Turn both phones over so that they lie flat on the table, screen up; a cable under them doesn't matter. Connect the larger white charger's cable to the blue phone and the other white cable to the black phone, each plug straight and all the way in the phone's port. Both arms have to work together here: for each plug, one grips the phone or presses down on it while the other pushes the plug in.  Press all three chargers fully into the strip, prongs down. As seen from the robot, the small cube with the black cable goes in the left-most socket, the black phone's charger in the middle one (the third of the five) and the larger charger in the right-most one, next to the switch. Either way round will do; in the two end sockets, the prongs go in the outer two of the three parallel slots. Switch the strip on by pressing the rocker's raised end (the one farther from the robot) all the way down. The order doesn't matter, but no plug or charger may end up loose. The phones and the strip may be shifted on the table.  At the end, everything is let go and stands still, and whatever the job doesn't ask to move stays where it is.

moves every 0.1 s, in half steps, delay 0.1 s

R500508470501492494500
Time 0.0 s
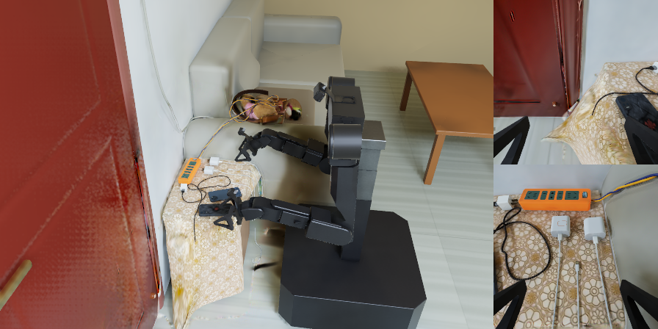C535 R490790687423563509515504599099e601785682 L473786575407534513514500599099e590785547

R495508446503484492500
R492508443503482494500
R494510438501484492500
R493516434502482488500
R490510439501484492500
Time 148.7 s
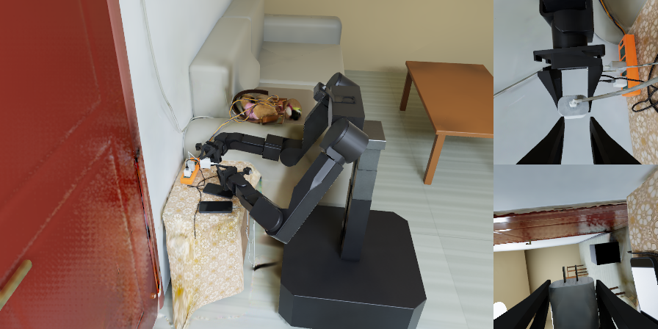C535 R452771642448512415513599506047e554774678 L470772637437495578500600507026e527755531

hold
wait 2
L491496507502502500508
L484490516504504497508
L486490514502502500505
L487492512
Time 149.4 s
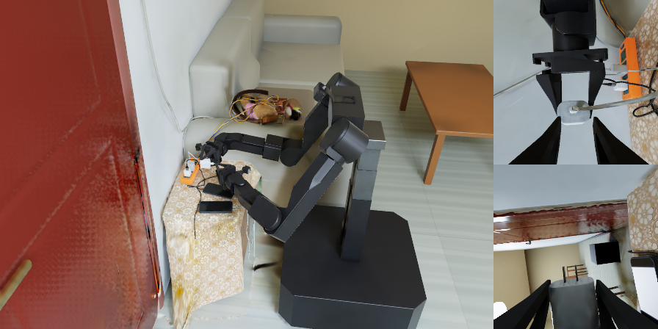C535 R452771641448512415513599506047e554774678 L468771639439494579502600508033e526754533

L487500510
L485500512
L488496514
L487498510
L491498505
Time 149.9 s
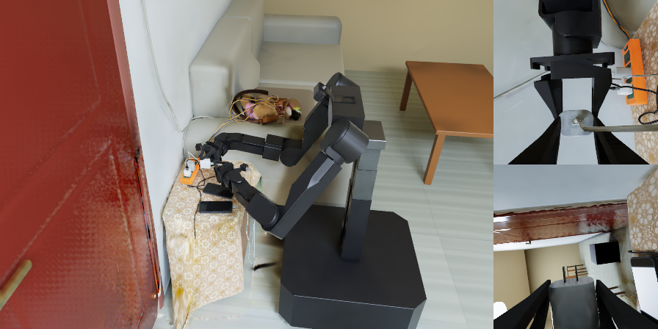C535 R452771641448512415513599506047e554774678 L466771643440494579501600508033e524754536

L490498503
L490498503
L492498503
L494498503
L494496501
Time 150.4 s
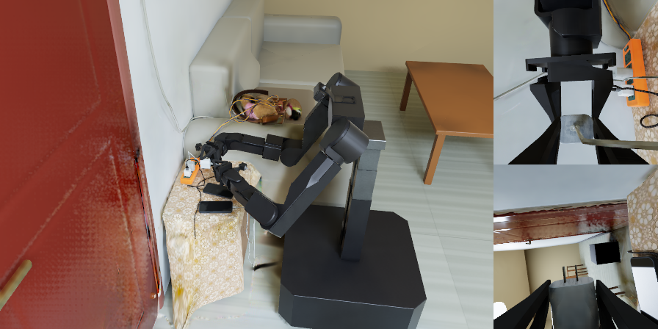C535 R452771641448512415513599506047e554774678 L465771644439494579501600508033e523754538

L494496499
L496496499500500500467
L498498498500500500467
L497498496500498500481
L497500496500498500491
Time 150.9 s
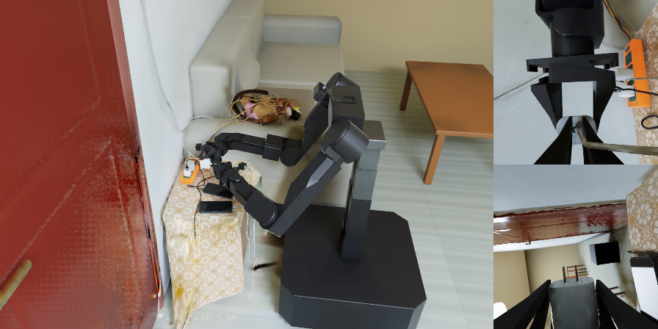C535 R452771642448513415514599506047e555774678 L465771645440494580501600508010e523754538

L498498498500500500491
L498500498500500500492
L497498496
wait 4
R498500500500500500518
R498500500500500500518
R500500500500500500515
L504504501
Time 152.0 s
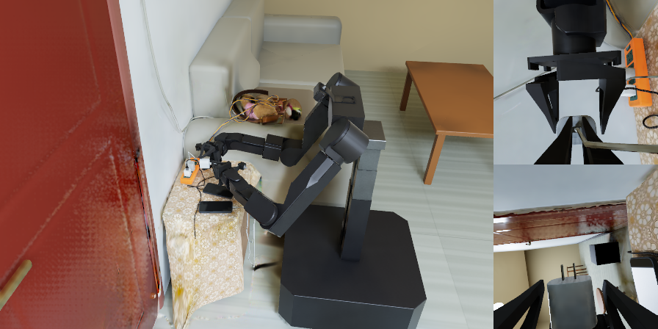C535 R452771642448513416514599506062e555774679 L464770644439494579501600508009e523754538

L504504501
L504504501
L502502502
R513496524
R529492549
R538492572500502500492
R541496577500504500492
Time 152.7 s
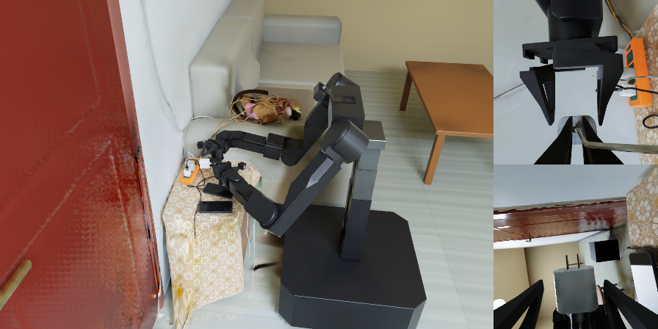C535 R455770646450513414513599507062e556774681 L464770644439494579501600508009e523754538

R524496547500504500495e528504541 L500500500501500496492
R509496519e514500530 L498500500501500490492
R504502501 L492496499499500478492
R503502496 L486488498502498467492
R501502496 L481466496504498471492
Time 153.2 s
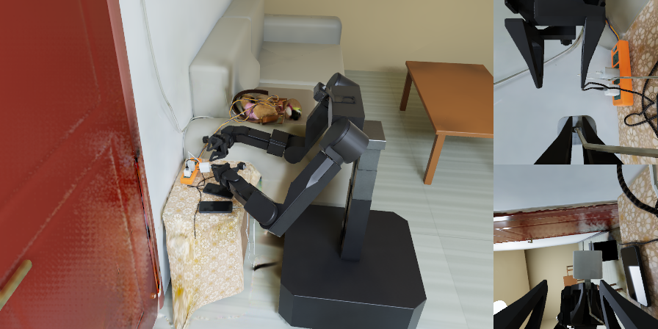C535 R459769654448513415514599507054e561775688 L463775644439505579517598507009e522753538

R502502498 L477462493504498471492
R502502498 L477468491502498469492
Re504496516 L477472491502498467492
Re504496518 L475472493502498467492
R503506504 L471472492502498469491
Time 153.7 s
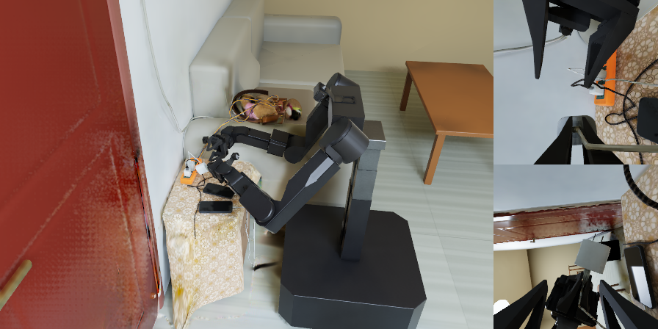C535 R459768653448511415513599505054e561775689 L459773644442525578548587508010e519749537

R501502504 L469474492502498469491
L465480493500496468491
L460488491499494466491
L461486495502496467491
L464486503501496466491
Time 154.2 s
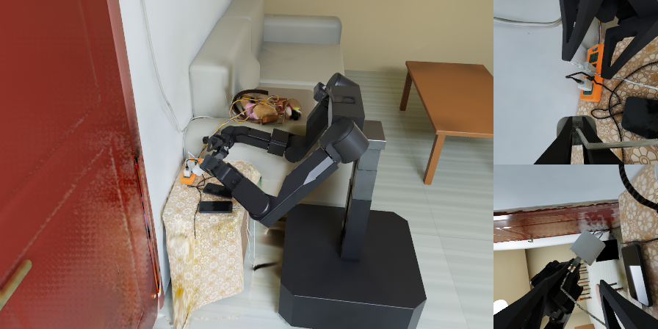C535 R459769654449512415514599506054e561774690 L454771642452542577574567509010e514743538

L464488505501496466491
Re502496516 L462488503501496466491
Re502496516 L462492499501496464491
L460494499499496466491e477478539
L458494500499494464491e476476546
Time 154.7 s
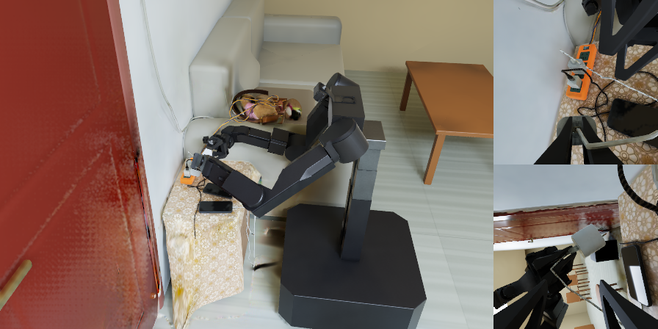C535 R459769654448513415514599506054e561774692 L449771641468556576592539509010e509736543

L464494503503494465491
L466498501500494472491
L471498498501494476491
L480498501500496488491
L485496506502498488491
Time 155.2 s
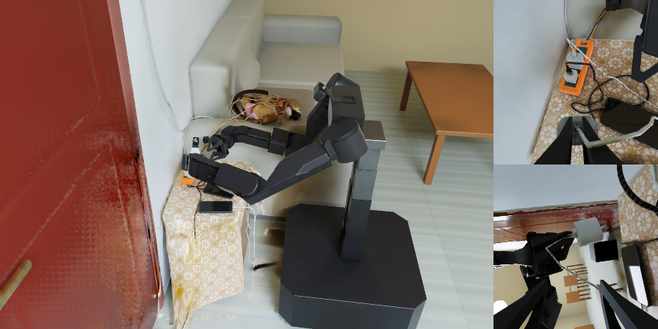C535 R459769654448513415514599506054e561774692 L442771640481563575598514513010e504730553

L487496506502500484491
L481494507501498480491
L481492507502498482491
L484496504501496490491
L493496505501498496491
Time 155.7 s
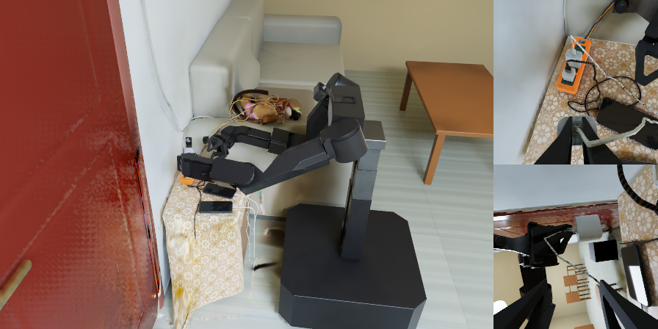C535 R459769654448513415514599507054e561774692 L439771640490565575599502512010e501726558

L501496506
L499496508
L499494508
L501492510
L501492510
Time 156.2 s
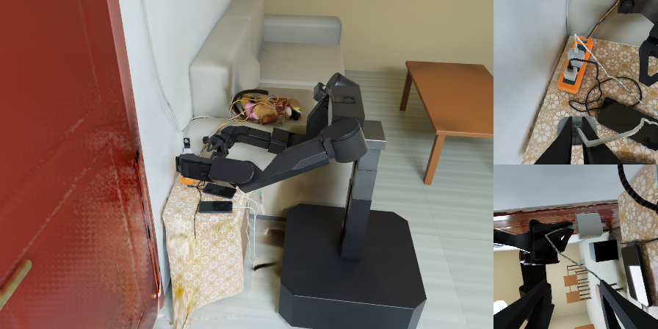C535 R459769654448513415514599506054e561774692 L439772640490565575599500513010e501725559

L501494506
L501496504
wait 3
R500504500e500500500
R498510498506502501500e501502496
R495520495514504502500e501504492
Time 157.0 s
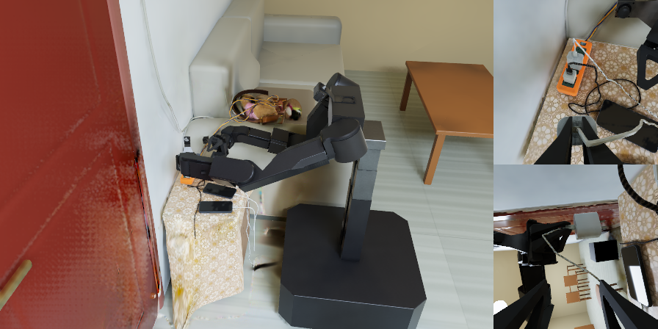C535 R459769654448513415514599507054e561774692 L439771641490565576599501512010e501724560

R492530489523506503500e502506488
R493532481525506503500e504508481
R493532479531508506500e503510475
R492530471534508510500e504512469
R491528465536506511500e503512465
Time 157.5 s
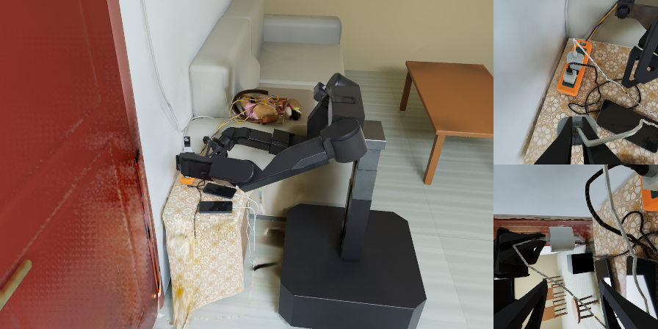C535 R457778655440532426512594531054e562775690 L439771641490565576599501512010e501724560

R490526469540506515500e503512463
R490518471541506517500e505512463
R492514471543506519500e507512461
R492506469543506521500e507512461
R492498467543504523500e507512459
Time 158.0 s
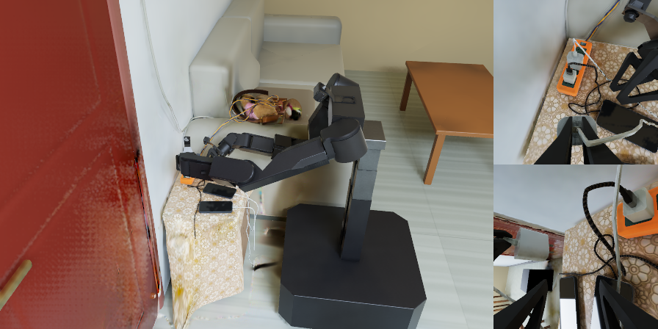C535 R453786654429549449505575566054e564777684 L439771641490565576599501512010e501724560

R491490465544502524500e507510459
R493482465542500525500e507510459
R495478464542500525500e507510461
R497472462538498525500e509508460
R498468458536496526500e507508463
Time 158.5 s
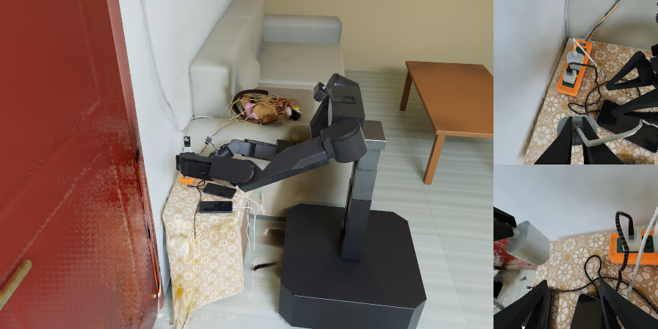C535 R451784651417549474495540592054e565779677 L439771641490565576599501512010e501724560

R499468460531498524500e507506463
R501468460529496520500e505506465
R503468461527496519500e506504467
R503470465522496517500e505504473
R504474467516496512500e505502475
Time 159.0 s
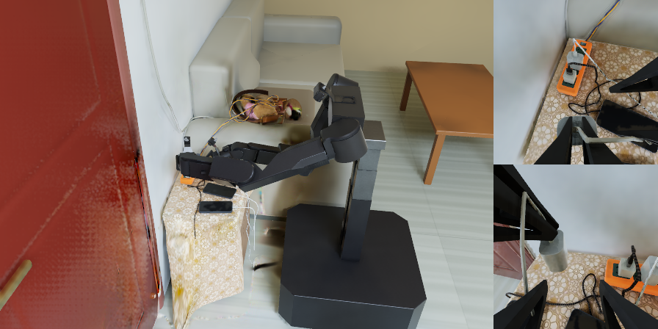C535 R451778645409539486488508599054e567781671 L439771641490565576599501512010e501724560

R503480473511498509500e503502479
R501482476505498507500e502502482
R502490482e502500488
R502494486
R502494488
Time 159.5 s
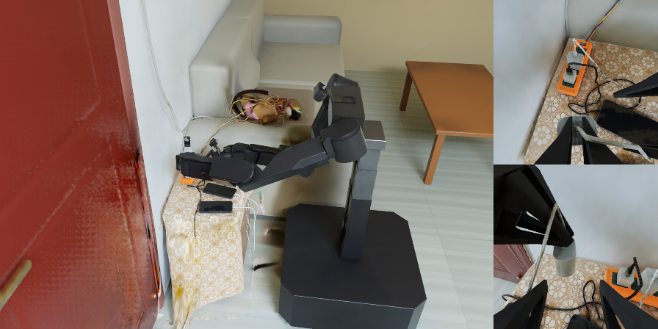C535 R451775643407535488487500599054e567781669 L439771641490565576599501512010e501724560

R500494488
R500494488
R501494490
R501496494
hold
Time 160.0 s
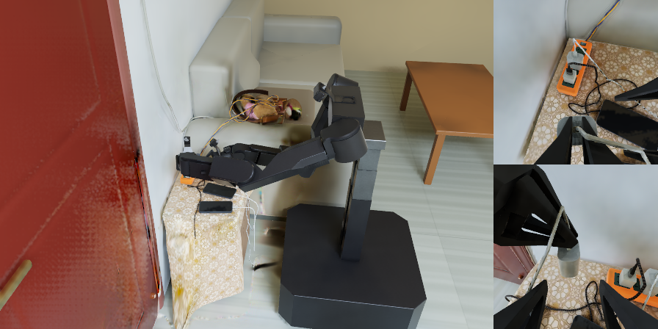C535 R451775641407534487486500599054e567781668 L439771641490565576599501512010e501724560

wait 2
R479508493
R462514491
R456522490
R457510496e453478524
R464506499e458478532
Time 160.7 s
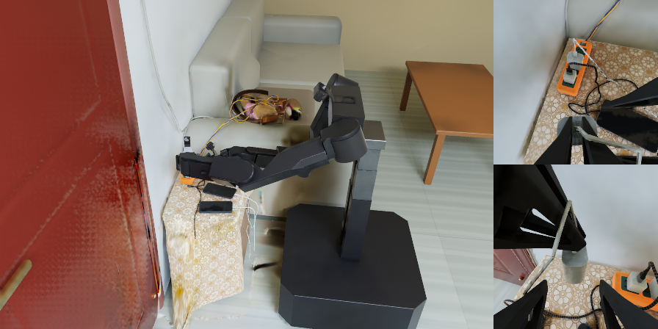C535 R447777639407534487486501599054e564780667 L439771641490565576599501512010e501724560

R474510501
R477514523
R478514519
R476508517e474484530
R476506515e470482532
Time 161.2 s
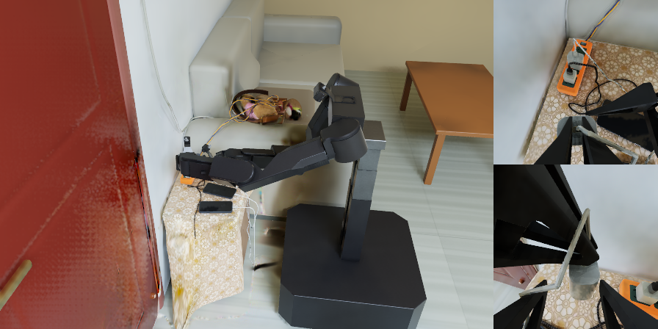C535 R442779636407534486485502599054e559777669 L439771641490565576599501513010e501724560

R480504519506502501500
R484506516
R484508514
R483504512e481486521
R487500512e483488520
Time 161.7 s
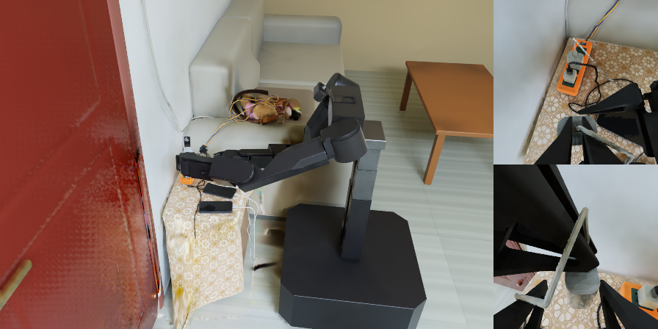C535 R440780636407534486486501599055e556775672 L439771641490565576599501512010e501724560

R490498515
R491502521
R491500521
R491500521
R494500515
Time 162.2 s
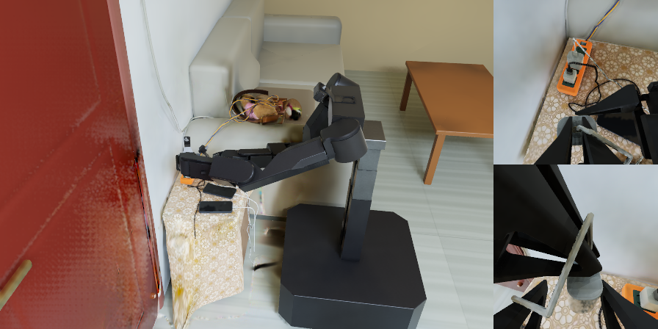C535 R439780636407534486486500599055e554774673 L439771641490565576599501512010e501724560

R497500506
R499502504
hold
hold
hold
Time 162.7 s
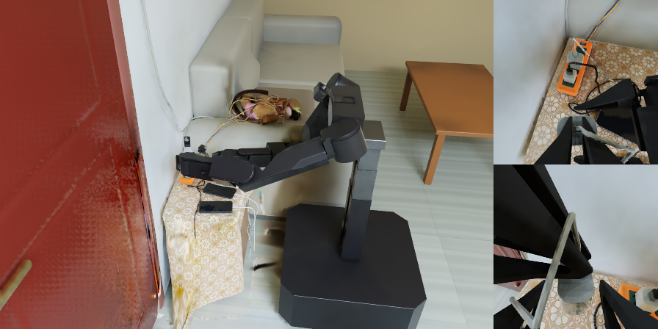C535 R439780637407534487486500599055e554774674 L439771641490565576599501512010e501724560

hold
hold
R500498500500500500460
R500498500500500500460
R500498500500500500474
R500498498500500500485
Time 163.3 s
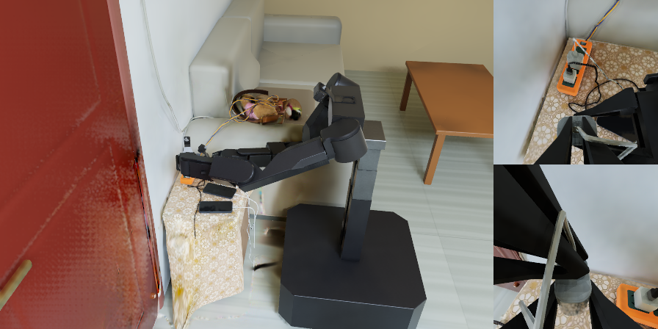C535 R438780638407534488487500599030e554774674 L439771641490565576599501512010e501724560

R500498498500500500486
R500498498500500500486
L500500500500498500514
L500500500500498500513
L500498498502500500511
hold
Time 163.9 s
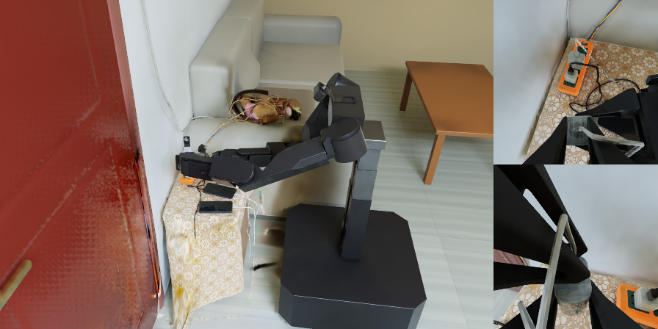C535 R438780638407534488487500599030e554774674 L438771641489565576599501513021e501724560

L497502496
L497502496
L501488478
L505472461
R509486525500506500490 L513474448
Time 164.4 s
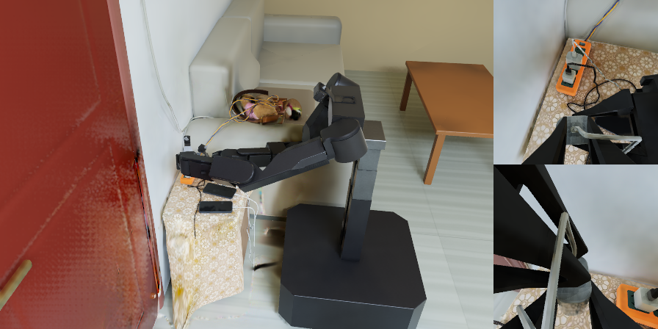C535 R438780638407534488487500599030e554774675 L439769640491565576599500512021e501725558

R519472550500512500490 L518492441
R522464560499514504490e517504536 L526506450
R524466574501516504490e520504542 L532508453500500500506
R529478569502514500490 L534504449500500500506
R529476553500512500490 L533508447
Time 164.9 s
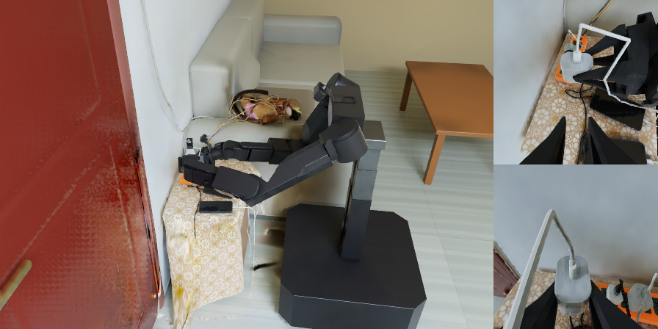C535 R441772650406534497497500600030e555774680 L444766629490565576599500513025e505730545

R518482560500512500490 L535512441
R509490582500516502490 L540510440
R504500578500516500490 L533508447
R500510575500514500490 L518506467
R494516573500512500490 L507500491
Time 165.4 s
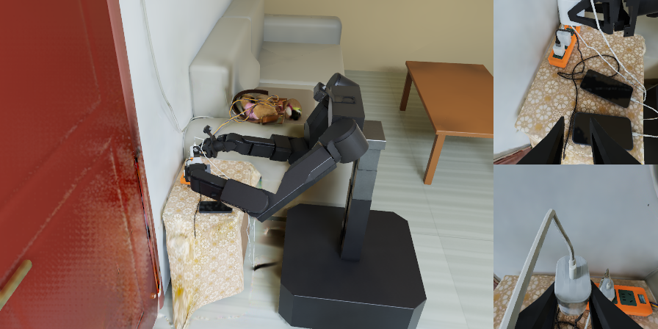C535 R442768663406533506507500600030e557774685 L451768616490565575599500513026e512734532

R492522578502512498490 L504500501
R491532584501514494490 L504504497
R485522583500514498490 L504504497
R484514577500512500490 L504502497
R486526577500512498490 L504504497
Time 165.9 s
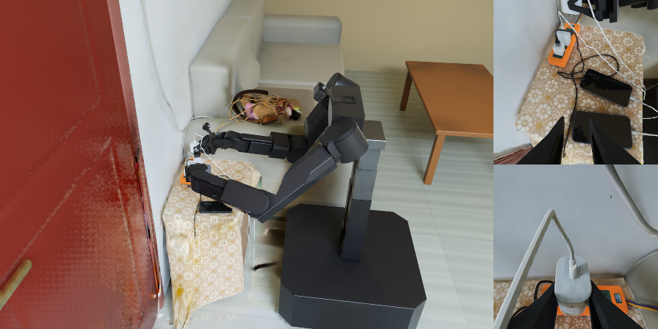C535 R440772679407534515516500599030e558773689 L452768616490565576599501513026e512735531

R486540575500512498490 L502502498
R489558552499508496490 L499502496
R492566533499504496490
R498548518
R500546514499504494490 L499500496
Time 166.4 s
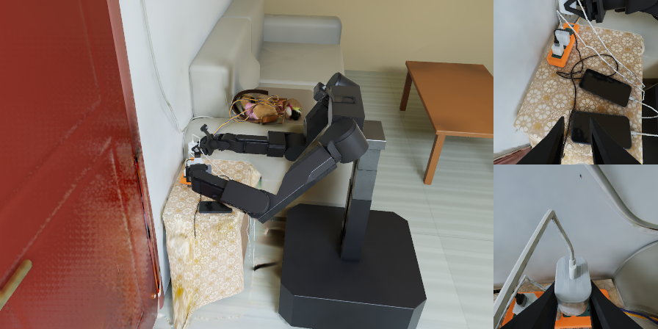C535 R437783689408534520521499598030e557772691 L452768616490565576599500513026e513735531

R498540512
R497546510
R499534510
R499526506
R496520503
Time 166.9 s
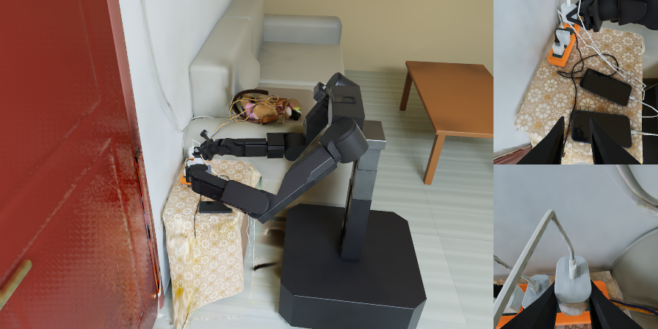C535 R436789691409535521522498598030e556771691 L452768616490565576599500513026e513735531

R496522503
R498522500
R498520498
R497520496
R496520497
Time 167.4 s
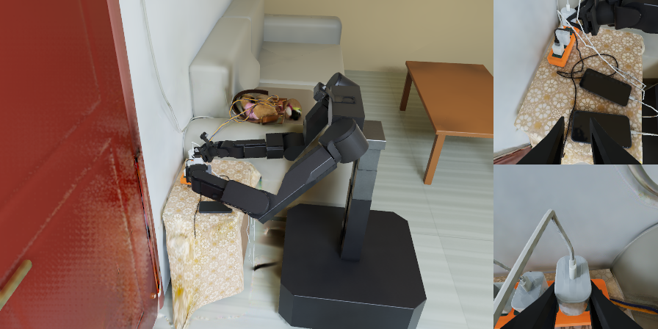C535 R436793692409534521522498598030e556771691 L452768616490565576599500513026e513735531

R497514496
R499508496
R499502496
R499502496
R499502496
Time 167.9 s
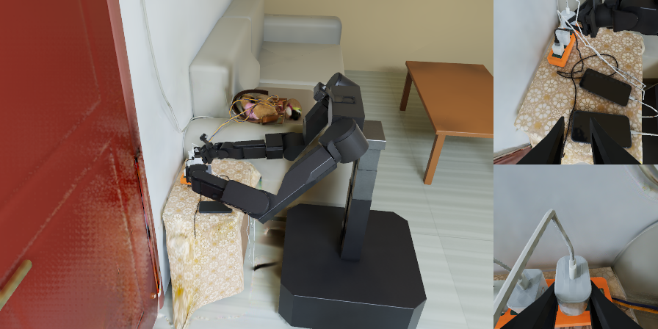C535 R435795692409535521522498598030e555771691 L452768616490565576599500513026e513735531

R499502496
R499502496
hold
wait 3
R498504500502498502490
R496506501
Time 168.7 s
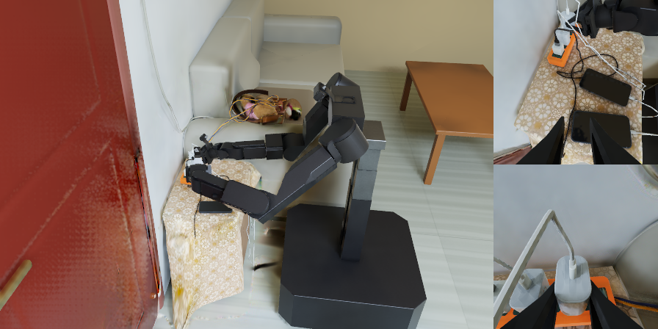C535 R435795692408534521522499598030e555771690 L452768616490565576599500513026e513735531

R498510500
R496506501
R498502498
hold
hold
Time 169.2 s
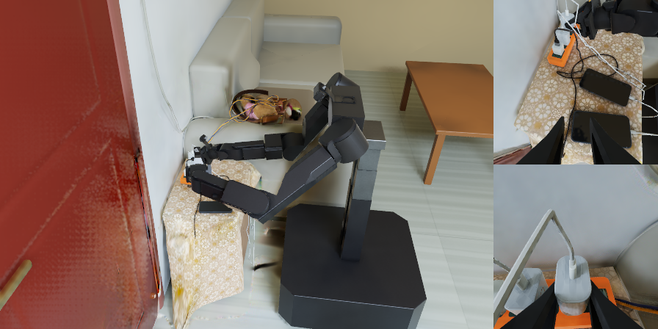C535 R435796692408534521522498598030e555771691 L452768616490565576599500513026e513735531

hold
R500504498
R500510498
R500516498
R500520498
R502522500502498498490
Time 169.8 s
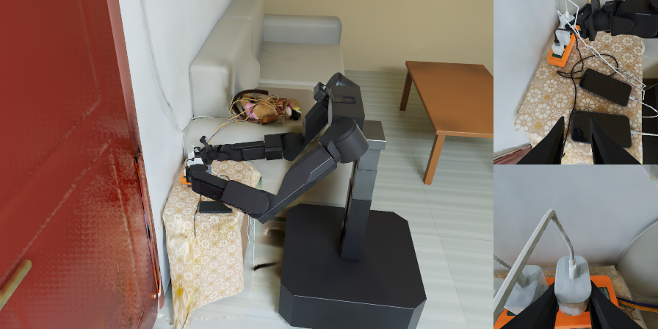C535 R435798692408534521522498598030e555771690 L452768616490565576599500513026e513735531

R506526499
R512530500499500496490
R518540502499500492490
R522548501499500490490
R525552503499500490490
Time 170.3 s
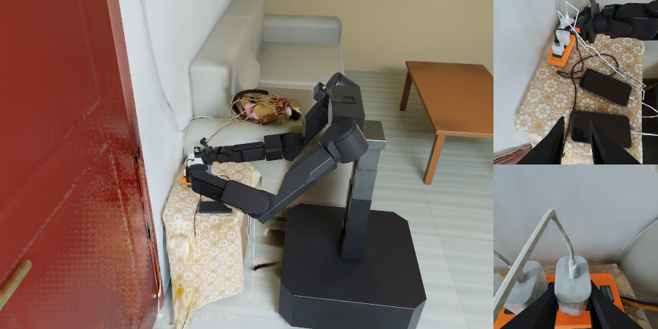C535 R434800692408533520521499598030e554771690 L452768616490565576599500513026e513735531

R523550503501500490490
R529558504500500488490
R533566504500500486490
R535572505500500486490
R535572505500500486490
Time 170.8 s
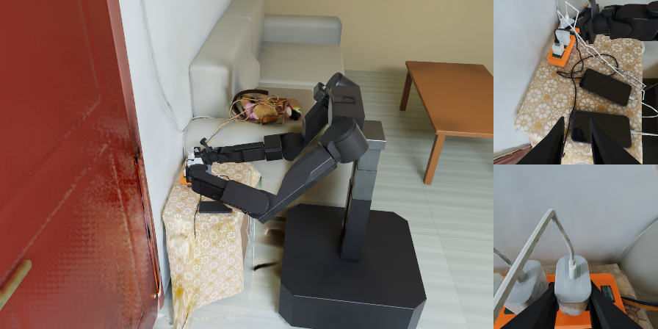C535 R434800692407532520520499598030e554771690 L452768616490565576599500513026e513735531

R539576505498502484490
R541582507498502482490
R543586506500502482490
R545592506499502480490
R545586504500500482490
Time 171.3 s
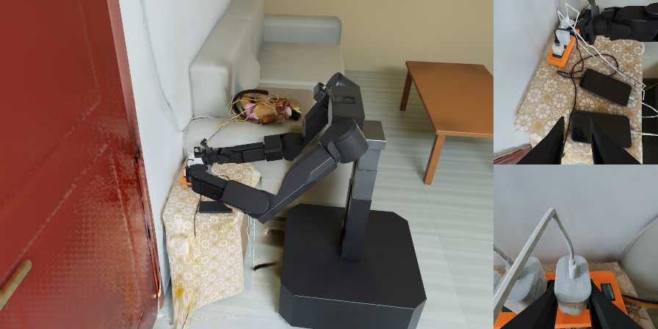C535 R435801692407532520520499598030e554771690 L452768616490565576599500513026e513735531

R545586504499500480490
R545586504499502480490
R545586504499502480490
R545586504499500480490
R545586502499500480490
R545586504499502480490
R545586504499502480490
R545586504499500480490
R533562504500500484490
R519536506500502488490
R507512507501502492490
R497490504502500498490
R497490504502500500514
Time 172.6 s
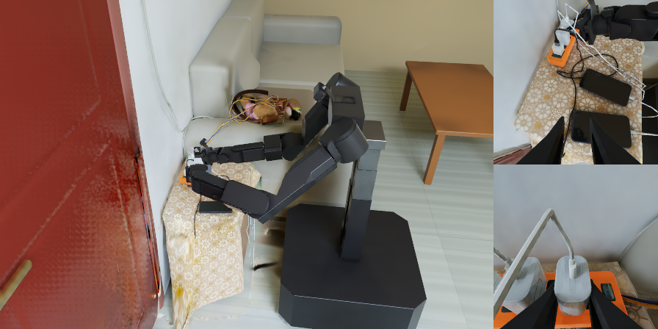C535 R434801692408534520520499598030e554771690 L452768616490565576599500513026e513735531

R503496504502500500512
R532488498502500500510
R557476492
R551478491
R538488509503498492494
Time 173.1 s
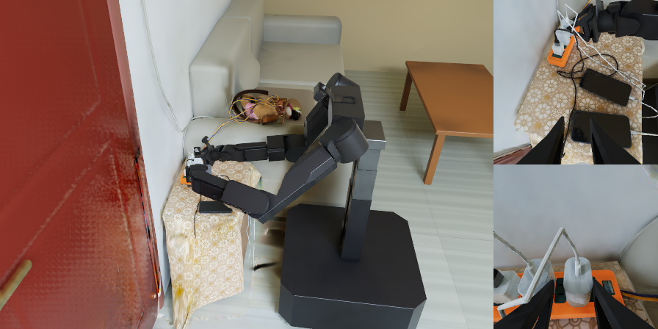C535 R438797689408534519520501598040e558773690 L452768616490565576599500513026e513735531

R521478523501500480494
R503468538501498476486
R489476540498498472490
R480478545498498470484
R480488545496498466490
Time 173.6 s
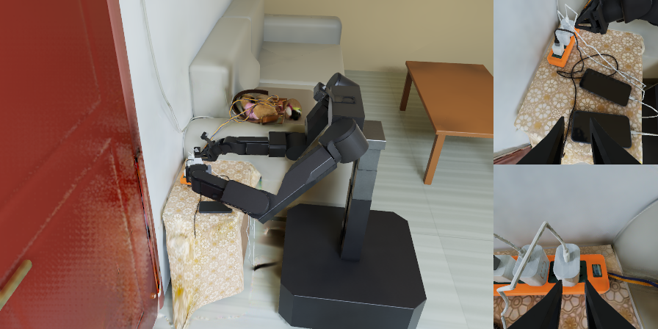C535 R441795692418555515519501598021e558771694 L452768616490565576599500513026e513735531

R487504552497500462488
R489506554497500462494
R488514544499502476492
R486522534503502490500
R497538521503500492500
